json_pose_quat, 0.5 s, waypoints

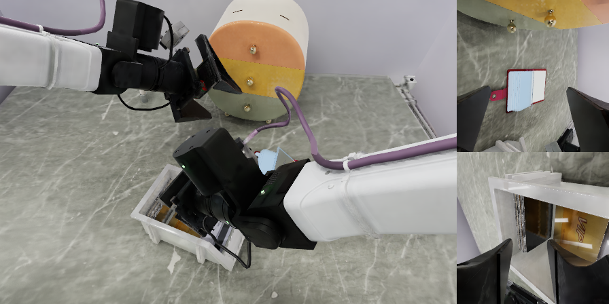R 246 65 69, 58 48 -66, -27 -65 -71, 44. L 442 -7 140, 50 -71 -49, -13 -62 77, 91. Camera -14 -20 501, 66 -1 -75, 1 -100 3
{"right": {"position": [0.246, 0.065, 0.069], "rotation": [0.340, -0.878, 0.244, -0.234], "gripper": 0.044}, "left": {"position": [0.442, -0.007, 0.140], "rotation": [0.432, 0.861, 0.057, 0.261], "gripper": 0.091}}

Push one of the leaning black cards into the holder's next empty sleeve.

{"right": {"position": [0.245, 0.063, 0.057], "rotation": [0.329, -0.883, 0.243, -0.230], "gripper": 0.045}, "left": {"position": [0.443, -0.008, 0.140], "gripper": 0.092}}
